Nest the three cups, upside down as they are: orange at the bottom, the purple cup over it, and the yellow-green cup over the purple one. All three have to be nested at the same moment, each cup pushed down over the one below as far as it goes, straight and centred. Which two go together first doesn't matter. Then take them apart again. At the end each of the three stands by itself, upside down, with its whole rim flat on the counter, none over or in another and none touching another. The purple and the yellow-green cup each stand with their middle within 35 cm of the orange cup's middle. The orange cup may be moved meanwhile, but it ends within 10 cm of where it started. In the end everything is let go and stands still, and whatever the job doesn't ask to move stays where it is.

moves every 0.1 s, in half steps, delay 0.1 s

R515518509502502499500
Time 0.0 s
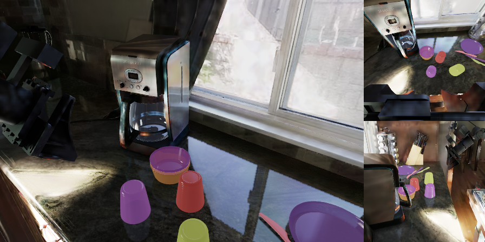C528 R447561336548568555576499435074

R528538516505502496500
R548570528506504495500
R562598532506506495500
R576604536507508492500
R582600544511506488500
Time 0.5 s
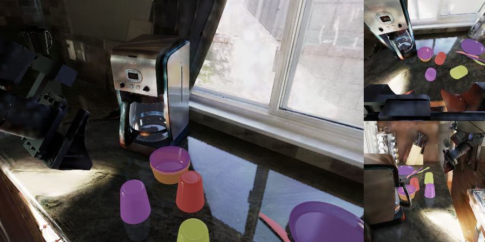C528 R453570339551566556574499433074

R584596550513506487500
R587604553511506488500
R576596546508504491500
R564586538507504492500
R544556523505502493500
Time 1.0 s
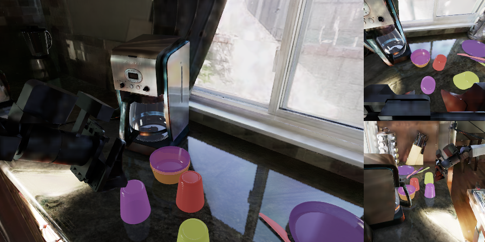C528 R467587347558558558571499430074

R526538513
R515532503
R507538497
R502544493493500508500
R501548492492500509500
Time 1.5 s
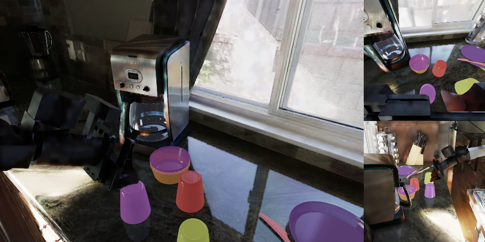C528 R470586350561551560571499429074

R498546491492500509500
R496536495492500506500
R496520498
hold
hold
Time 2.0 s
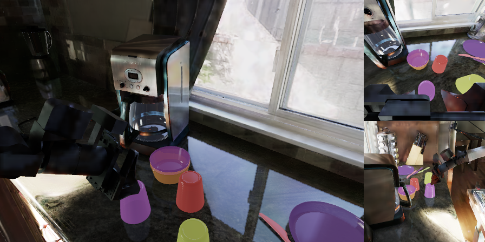C528 R470592349559556558571499429074

hold
R503518507498500501500
R509538514495500504500
R514556517495500507500
R515566519493500508500
R513554516497500505500
R513536516498500501500
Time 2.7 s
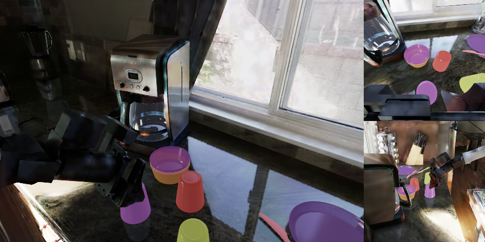C528 R472603351556562555571499429074

R509518514
R507506512
R506502508502500499495
R505500506502500499495
R502502506
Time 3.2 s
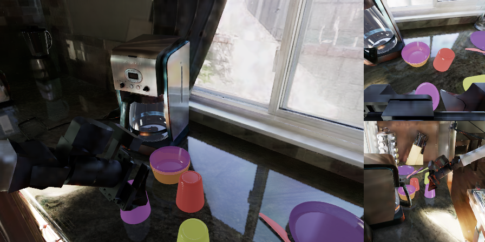C528 R473605352556562555571499429066

R502500506
R502498506
R503500503
hold
R501498502500500500486
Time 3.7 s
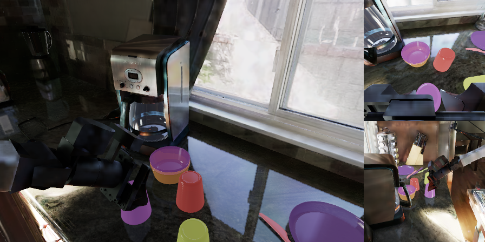C528 R473605352556561555571499429068

R501498502500500500486
R501498502500500500493
R500498500500500500494
R500498500500500500494
R500498500500500500494
R500466500500500500504
R500436500
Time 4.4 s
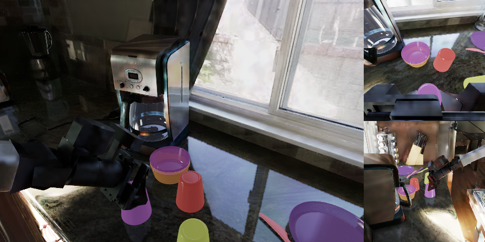C528 R474605352556561555571499429061

R500390500
R499358498
R517360499498504501500
R533376496495506504500
R567438500492510509500
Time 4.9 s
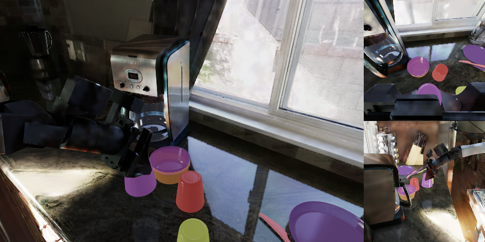C528 R478581356559556558571499429061

R596500497489514514500
R613544496484516518500
R615550502485514517500
R595528506490512513500
R576504505495508507500
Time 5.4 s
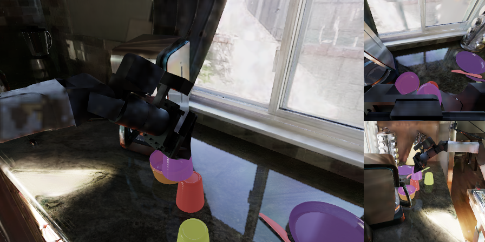C528 R502579361563559551564499423061

R536490494497506505500
R507490487497504505500
R489500480495502507500
R489502483495502507500
R491500486497502505500
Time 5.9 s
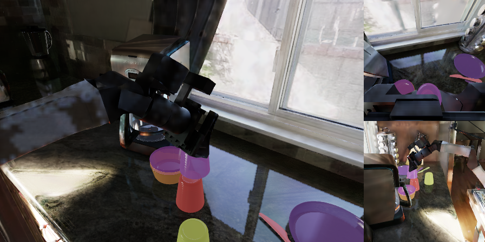C528 R510579363564560549562499421061

R493498485
R496496488
R498492491
R501492494
R500492497
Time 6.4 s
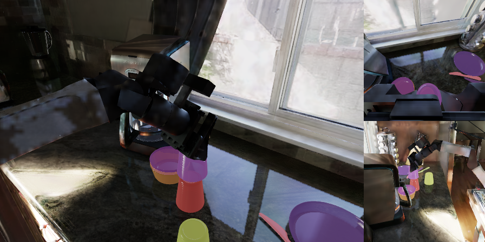C528 R509580362562562547561499421061

R500492500
R501494502
R501496502
R501494502
R500496500
R500496500
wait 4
R499508498
R495518497
R493538495
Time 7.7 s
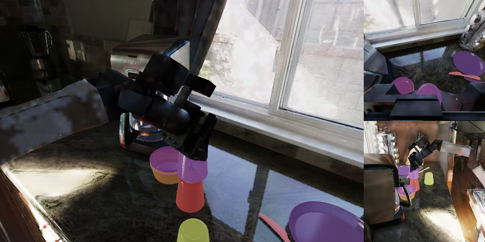C528 R509582361562563547561499421061

R496538498503500495500
R504532502508500491500
R508528507510500487500
R512522508511500486500
R513518510511500486500
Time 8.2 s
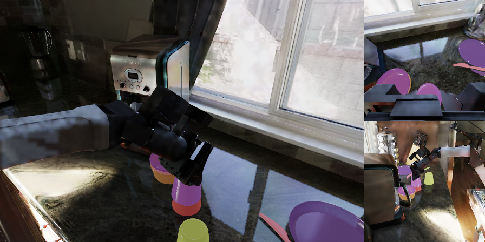C528 R506600359559568545561499421061

R513506510511500486500
R511504507508500488500
R505504503505500493500
R503506500
R499506498
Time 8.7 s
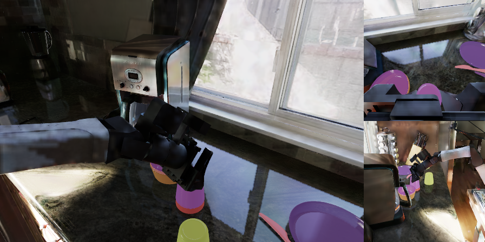C528 R508601360562562548561499421060

R497506497
R497506497500500500515
R497506497500500500515
R497506497500500500511
R499502498
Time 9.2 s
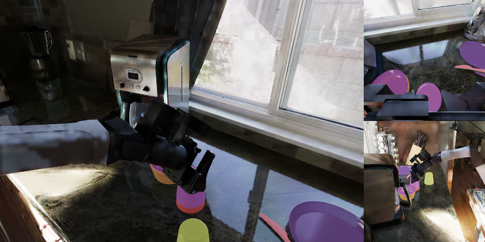C528 R508602360562562547561499421075

R500494500
R501490502
R501488502
R501488502
R500460500
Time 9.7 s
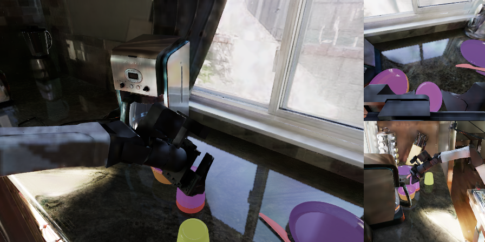C528 R508603360562562547561499421074

R500436500
R499404496
R498382491
R492398455500506500500
R481430420497512505500
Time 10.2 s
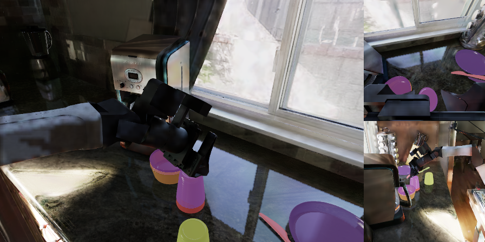C528 R510583361567555550561499420074

R474482382493518508500
R474512366493522508500
R477532364497524505500
R492522375502522499500
R501534393505520493500
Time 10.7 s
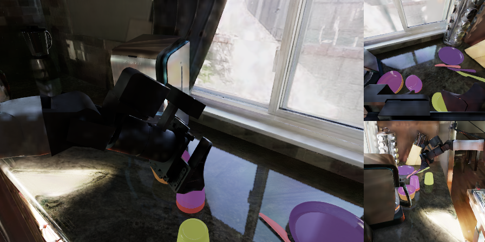C528 R505580337571557541550499414074

R504546409505518491500
R507564445504512492500
R510572474502506493500
R516546500502502493500
R513520507503500495500
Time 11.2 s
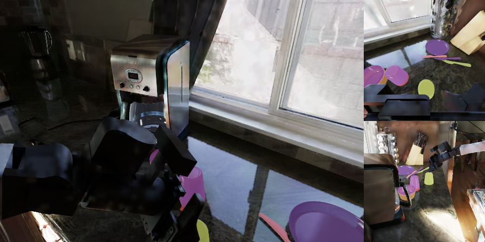C528 R504592320576556533540499409074

R515496509502500493500
R513496507
R507504505
R504508505
R504508505
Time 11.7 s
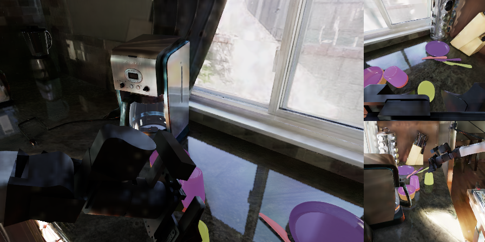C528 R505591321578552534540499409074

R503510503
R503510503
R503508503
R503508503
R503508503
R503508503
R503508500
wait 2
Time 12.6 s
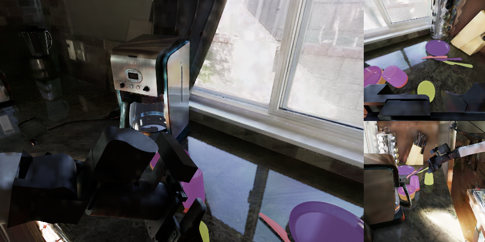C528 R505593321578553534540499409074

R501496502
R501496502
R500496500
hold
hold
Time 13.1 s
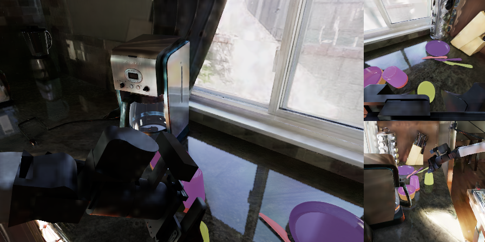C528 R506592321578553534540499409074

hold
R505518503500500503500
R513536510498500504500
R519550513498500507500
R523556512498500507500
R522540511
R522524511
R519506511
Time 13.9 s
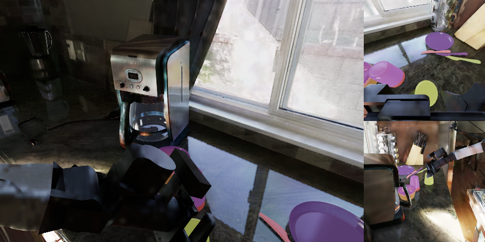C528 R508604322574559532541499409074

R518498509503500495500
R512496506502500496495
R509496505502500496495
R505496503
R505498503
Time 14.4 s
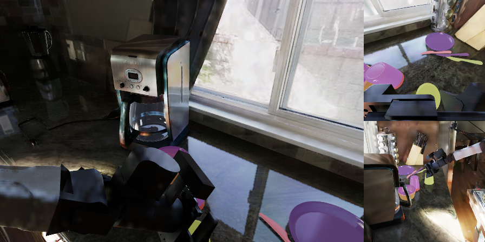C528 R510604323574558532541499409069

R505498503
R503498503
hold
R500502500500500500486
R498504501500500500486
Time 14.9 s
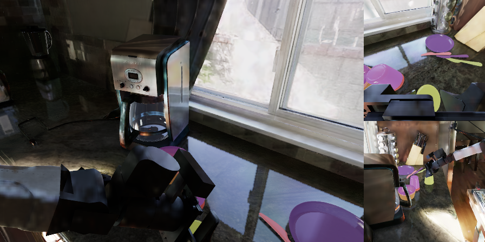C528 R510603323575557533540499409064

R497506500500500503495
R497506500
R497504500
R497504500500500503506
R497476500
R497448500
R497408500
R496378498
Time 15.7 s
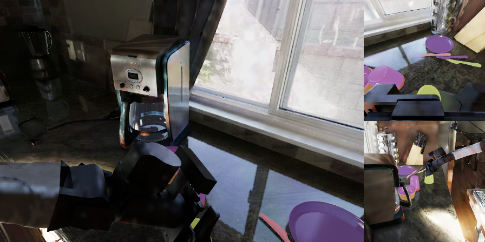C528 R511600323576557533540499409059

R487366500
R479370499498498507500
R471404531496492511500
R468444565493486513500
R464502601489480519500
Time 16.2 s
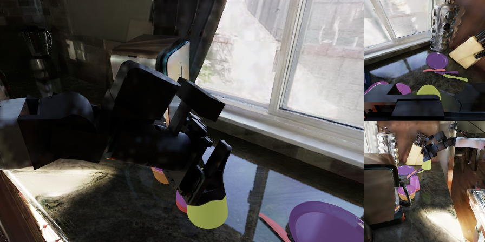C528 R515567329579548537543499410059

R462540615489476522500
R468550613488478520500
R476536607491480515500
R482516589495484509500
R482502574497486505500
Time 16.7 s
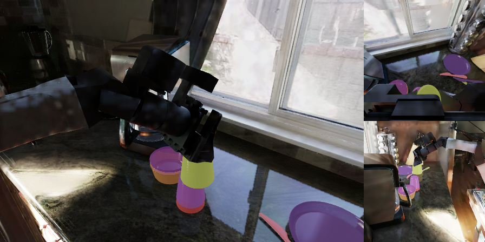C528 R512573354569555547557499418059

R481498536497492505500
R483500508497496505500
R485506491495498507500
R488504489495500507500
R490502490497500505500
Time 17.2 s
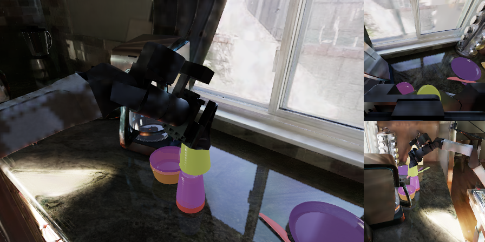C528 R511573362566555550561499421059

R491500489
R494502492
R493500495
R496496498
R497494500
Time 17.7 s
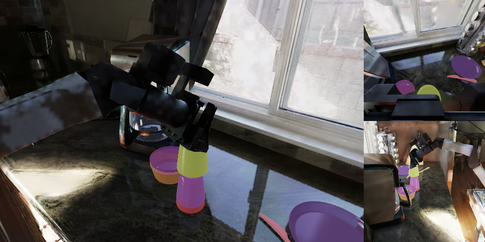C528 R510574361565558549561499421059

R499492498
R500492500
R500492500
R498492501
R500492500
R500492500
R500492500
R500502500
R499512498
R497534500
R497542500
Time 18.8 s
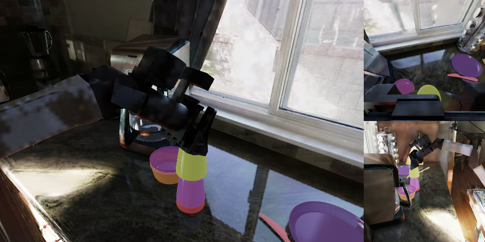C528 R509578361564560548561499421059

R501538502507500492500
R507524505508500488500
R511508507510500487500
R512496508511500486500
R512490508511500486500
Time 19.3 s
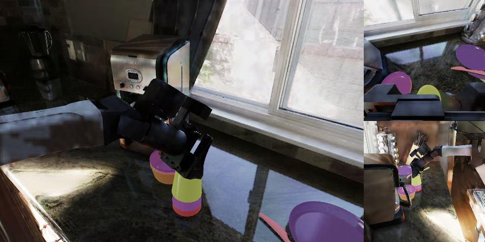C528 R507592359562564547561499421059

R508488507510500487500
R507490505508500488500
R505488503508500491500
R505492503507500492500
R503496503505500493500
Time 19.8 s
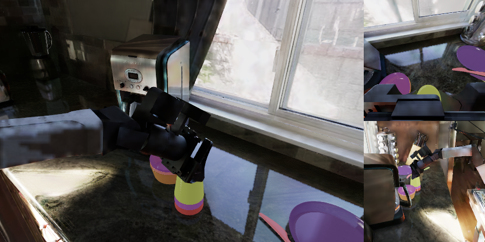C528 R508594360564560548561499421059

R501500502503500495500
R500502500
R500504500
R500504500
R500504500
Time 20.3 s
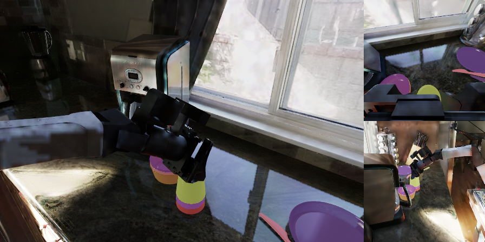C528 R509594361565558549561499421059

R500504500502500499516
R500504500502500499516
R500504500502500499511
hold
hold
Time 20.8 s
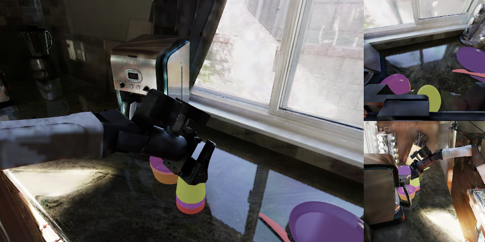C528 R509595361565558549561499421074

hold
R500492500
R502490499
R500492500
R500492500
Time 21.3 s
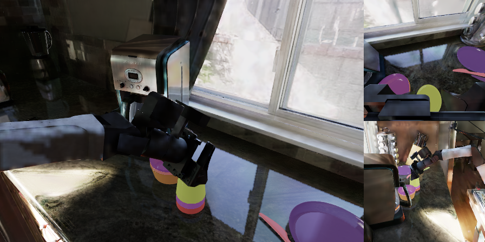C528 R509596361565558549561499421074

R499492498
R499494498
R499496498
hold
hold
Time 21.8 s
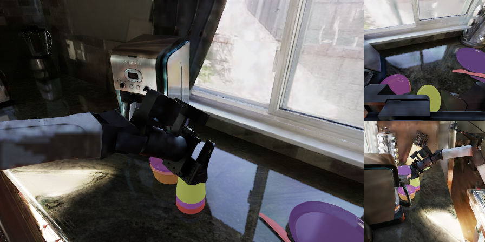C528 R509594361565557550561499421074

R500506500
R500506500
R500504500
R500504500
R500504500
R500504500
R500504500
R498504501498500501481
R498504501498500501481
R500504500498500501492
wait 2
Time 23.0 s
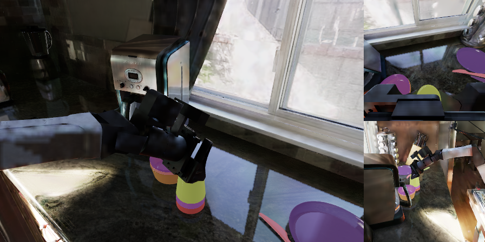C528 R509594361565557550561499421059

hold
R500494500498500501506
R500486500
R500468500
R501454502
R503442500
R500442500
R499446498
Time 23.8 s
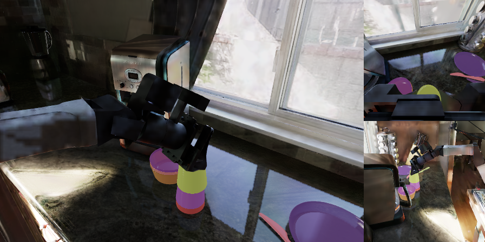C528 R509582361567554551561499421059

R497458500493500508500
R497478497492500512500
R493494495489500514500
R492520493487500516500
R492540493489500514500
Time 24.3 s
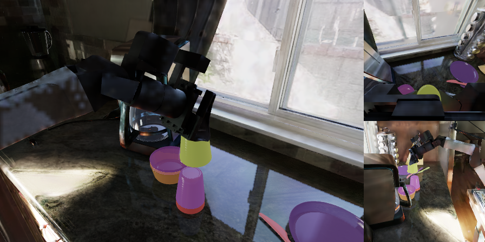C528 R510565362569550552561499421059

R491552492489500514500
R496550495490500513500
R496542498492500512500
R500536500493500508500
R501530502495500507500
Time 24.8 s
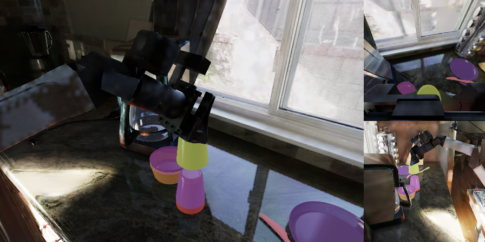C528 R509568361566555551561499421059

R504520502
R503514500
R501506502
R501494502
R501490502
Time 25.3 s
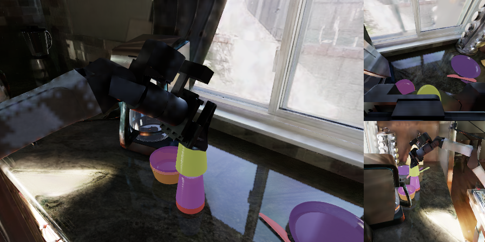C528 R509573361565558549561499421059

R501490502
R501490502
R501490502
R501492502
R500496500
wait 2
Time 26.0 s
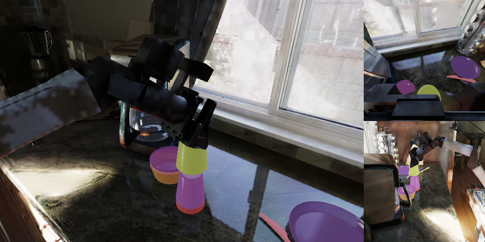C528 R509572361565557550561499421059

R500476477
R500452456
R499448413500510500500
R502458372500518500500
R496502349495526504500
R497502350501528494500
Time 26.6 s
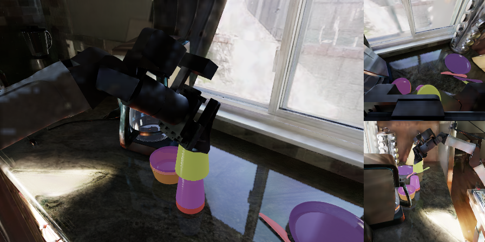C528 R509571345565563542554500416059

R502516395506522485500
R510532436511514478500
R518556475511508476500
R522574495510504477500
R525572503510504477500
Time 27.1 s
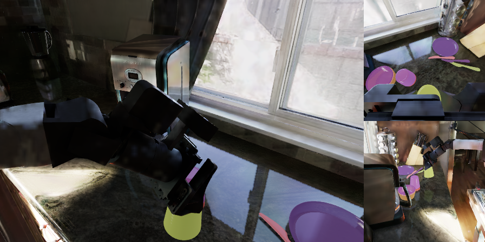C528 R506591330566567535547500412059

R528560503511504476500
R529530505511504473500
R529514505511504473500
R521498501509504480500
R512496496504504486500
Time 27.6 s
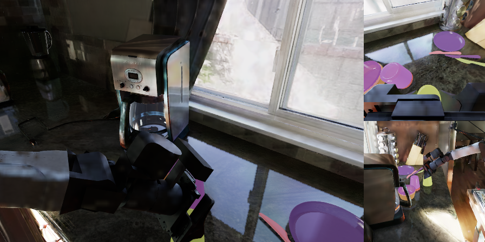C528 R508603331571560538547500412059

R504496492502504493500
R501496489501504494500
R500498490499504496516
R500498490499504496516
R500496490500504497511
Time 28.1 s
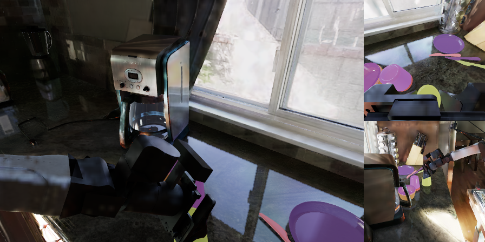C528 R508604331572559538547500412076

R501488492
R503482495502502493500
R505480496502502493500
R505482496
R503488497
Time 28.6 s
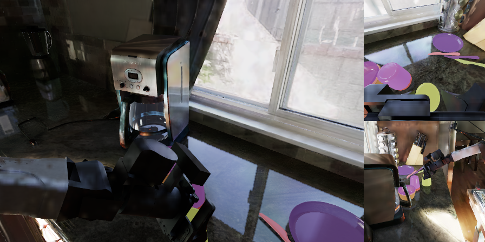C528 R508604330573557537546499411074

R502470499
R500448500
R498418510500498503500
R496392521500496500500
R486406555500488500500
